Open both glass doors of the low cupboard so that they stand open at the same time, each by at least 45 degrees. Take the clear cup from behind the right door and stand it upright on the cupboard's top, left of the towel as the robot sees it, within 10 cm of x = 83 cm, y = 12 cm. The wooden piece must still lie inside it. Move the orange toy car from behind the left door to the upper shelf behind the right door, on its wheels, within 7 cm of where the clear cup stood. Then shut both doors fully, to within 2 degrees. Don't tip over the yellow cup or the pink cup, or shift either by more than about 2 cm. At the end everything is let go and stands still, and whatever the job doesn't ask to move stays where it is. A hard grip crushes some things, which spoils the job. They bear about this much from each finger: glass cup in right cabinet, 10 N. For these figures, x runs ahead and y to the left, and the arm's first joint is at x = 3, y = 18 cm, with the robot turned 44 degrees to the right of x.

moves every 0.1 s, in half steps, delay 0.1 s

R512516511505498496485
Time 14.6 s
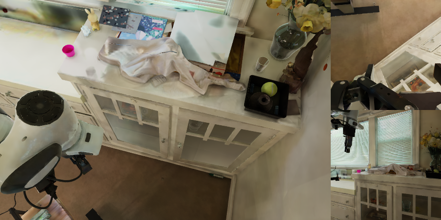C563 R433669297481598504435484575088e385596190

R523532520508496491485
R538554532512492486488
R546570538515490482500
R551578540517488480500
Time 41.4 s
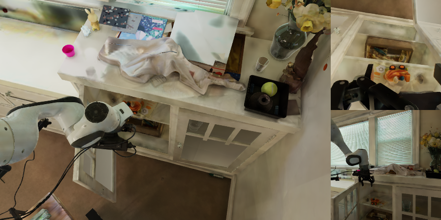C563 R450744347503597523400501509089e393610260

R569528518516500497500e551520530
R573528517516500497500e558522530
R575530518518500498500
R584530519520500498500
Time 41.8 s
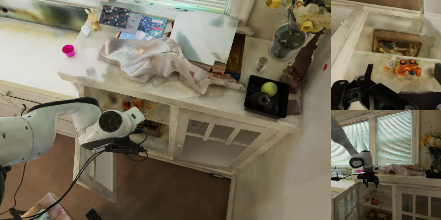C563 R462747348504595530401501510089e400612264

R571528517516500499500
R577530517516500497500
R578532519518500496500
R582536520520500498500
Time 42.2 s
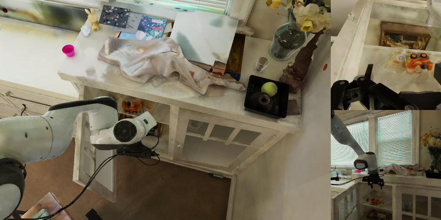C563 R474749348505592538401501511089e407614267

R569534518516500497500
R573536517516500499500
R574536521517500501500
R583538522521500500500
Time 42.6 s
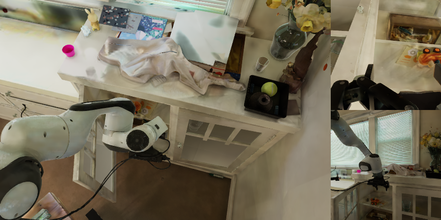C563 R485752348507589544401502513089e413618270

R567534520517500501500
R572538521518500498500
R574542527518500498500
R581546531523500499500
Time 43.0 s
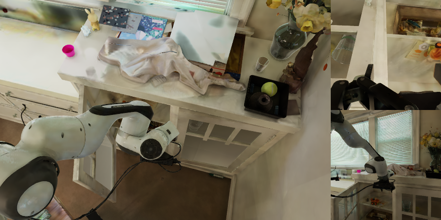C563 R497754349508586551401501515089e420623273

R565542527518500498500e560552518
R569550532520502498500
R565554540520502498500
R563554545523502499500
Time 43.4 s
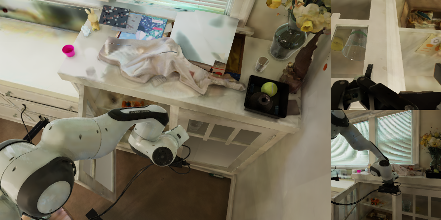C563 R507758351510581557401501516089e426629275

R560556542520502498500
R542546533515502500500
R531542532512502498500
R524538534512500498500
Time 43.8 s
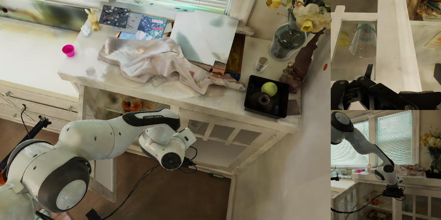C563 R515763355511577563402500518089e432636277

R519536534514500498500
R518536530512500498500
R518534524512502498500
R517532522511502501500
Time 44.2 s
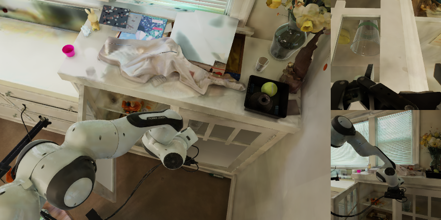C563 R518766358512575565402501518089e434641279

R515530520511502501500
R513530521511500501500
R512528519510500499500
R509526516508500499500
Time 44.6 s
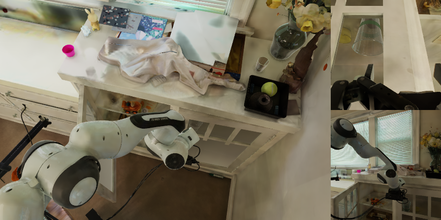C563 R520768360513573567402500519089e435644279

R506522511508500499500
R501520510506500500500
R501518508506500500500
R500516506507500502500
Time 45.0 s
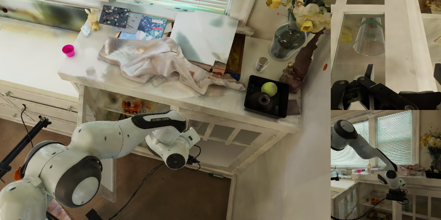C563 R521769361513573567402501519089e436645280

R500516506507500502500
R499516504
R501512502
R501506502
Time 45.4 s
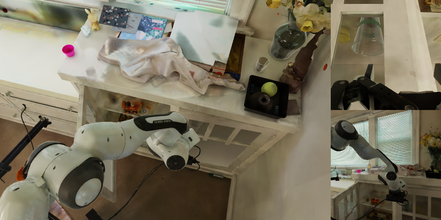C563 R521770361513571569402500519089e437646279

hold
R499496503
R498496501
hold
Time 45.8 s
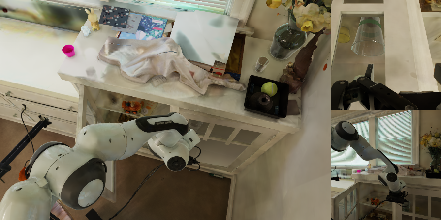C563 R521771362513571570402499519089e438647279

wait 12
R500502515
R505506528
R505506528
R509510535
R513518534
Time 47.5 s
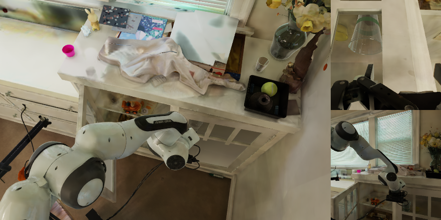C563 R520770364512570570402499518089e438647280

R516522531
R515524529
R517526526
R515524527
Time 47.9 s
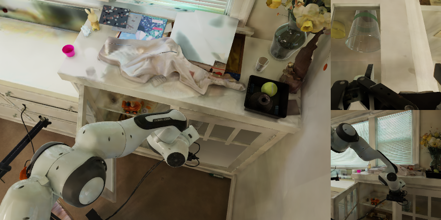C563 R520771367512570571402499518089e437649280

R515524527
R515524529
R514522525
R514520519
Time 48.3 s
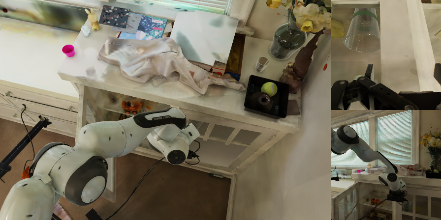C563 R521772370512570571402499518089e438652281

R512518513
R511516509
R511514507
R511512507
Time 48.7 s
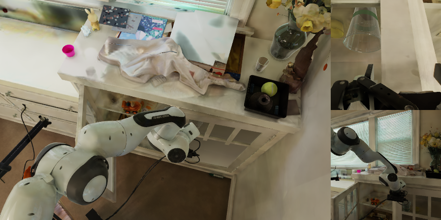C563 R521773371512570570402499518089e438654282

R508510506
R505506503
R504502501
hold
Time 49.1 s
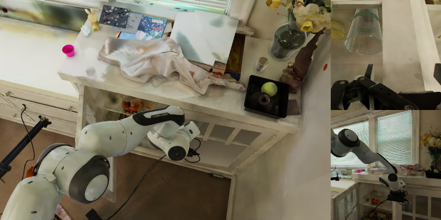C563 R522775372513571569402500519089e438656282

R501496497
R501496497
R497498499
R496498499
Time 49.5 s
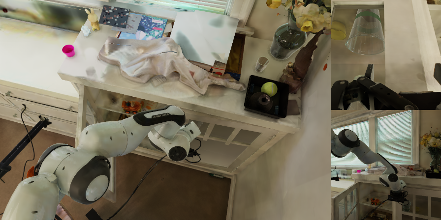C563 R523775371513571569402500519089e438656282

R494498500
R494498500
R494498500
R496498499
R496496499
R497496499
R497496499
R497496499
R497496499
R497496499
R497496499
R497498499
hold
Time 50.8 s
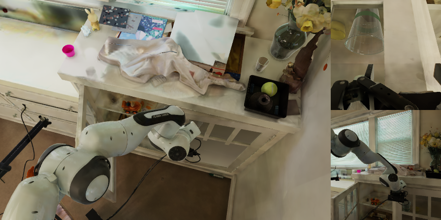C563 R523774372513571569402499519089e438656282

R497500497500500500460
R499500496500500500460
R499500498500500500460
R500498500500500500460
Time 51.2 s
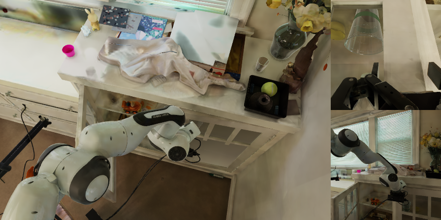C563 R522774371513571569402499519070e438656282

R500498500500500500460
R500500500500500500460
R500500500500500500460
R500500500500500500460
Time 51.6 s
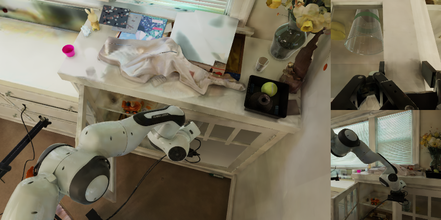C563 R522774371513571569402499519058e438656282

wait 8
R499498490500498500490
R498498480500494500490
R494498454500488500490
R489498432500482500490
R488498411500476500490
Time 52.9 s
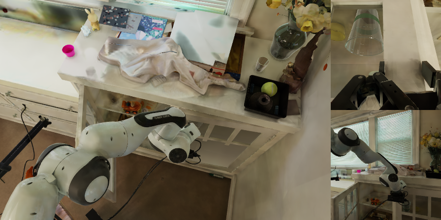C563 R522774369511571569401499517058e439654281

R489496399500474500490
R491496406500476500490
R494496403500474500490
R498496402500474500490
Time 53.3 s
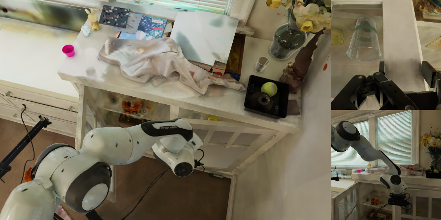C563 R520774356503571571400499506058e442647278

R499496410498476501490
R504496406498476501490
R505496404498476501490
R506496412498478501490
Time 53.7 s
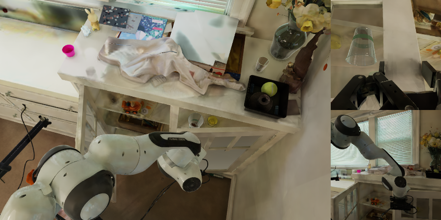C563 R520774343495570571400499494058e445643274

R511496408500476500490
R514496405500476500490
R514496414498476501490
R518496410497476499490
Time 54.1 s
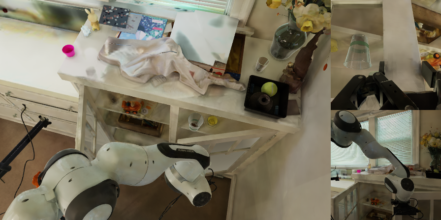C563 R522774331487570570401499483058e449642270

R521496407497476499490
R521496416497476499490e535502470
R526496412498476501490e540508468
R530496409500474500490
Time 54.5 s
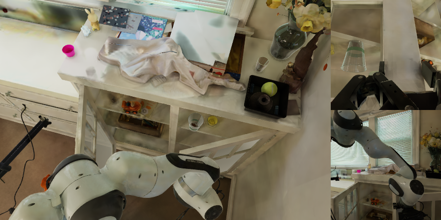C563 R524773318480571568404499472058e454641266

R528496417501476502490
R533496414501474502490
R537496411499472503490
R536496417499474503490
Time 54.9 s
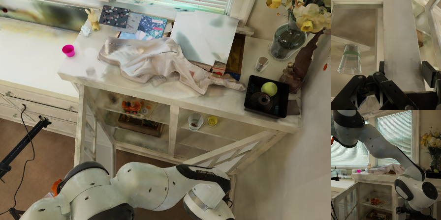C563 R528773307473570566407499462058e460643261

R542496413499472503490
R547496409499472503490
R545496416499472503490
R550496415499472503490
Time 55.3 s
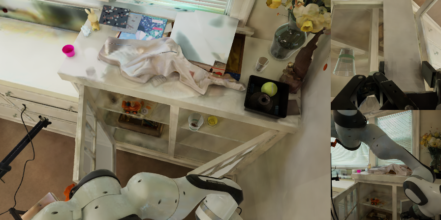C563 R533773296466570562412499453058e466647256

R551496417499472503490e551552450
R550496421499472503490e548554447
R539496439499478503490
R536496449499480503490
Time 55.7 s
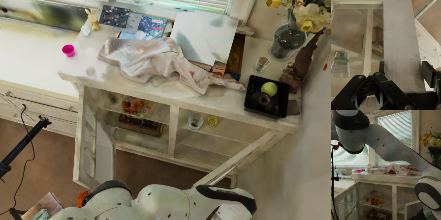C563 R539773285459570558417499444058e471652251

R530496457499482503490
R530496461499484503490
R528496464499484503490
R525498467499486503490
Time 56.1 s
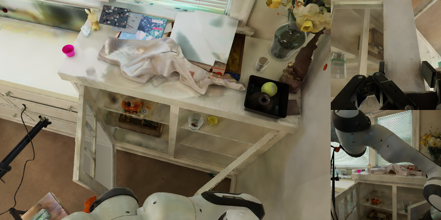C563 R543772280456570556420499439058e474656247

R521498472499488503490
R519498475499488503490
R517498476499488503490
R519498475499488503490
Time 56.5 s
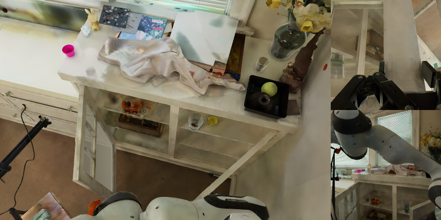C563 R545772278454570555422499437058e476659244

R517498476499488503490
R515498481499490503490e515524474
R510498484499492503490e512518479
R507498489499492503490
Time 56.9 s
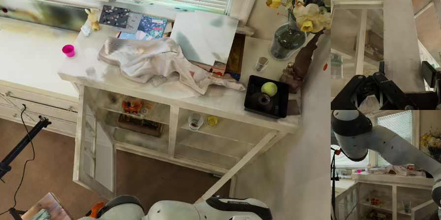C563 R547772276453570554424499435058e477660243

R505498490499494503490
R506498492498494501490
R504498492498494501490
R504498492498494501490
R504498492498494501490
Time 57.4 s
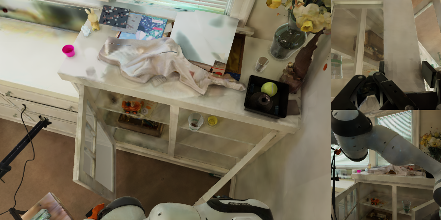C563 R547772275453570553424499435058e478661241

R504498492499494503490
R503498495499494503520
R503498495499494503520
R501498496499496503520
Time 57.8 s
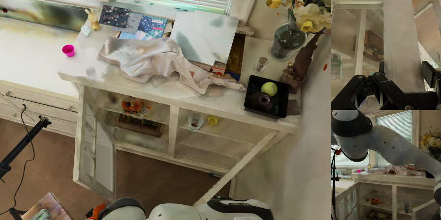C563 R547772275452570553425498434062e478661241

R506506500497500499512
R505516503
R499520504
R499520504
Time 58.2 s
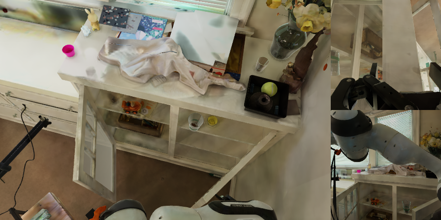C563 R548770274450569553426499432078e479661240

R501516504
R504512505
R506506504
R506500504
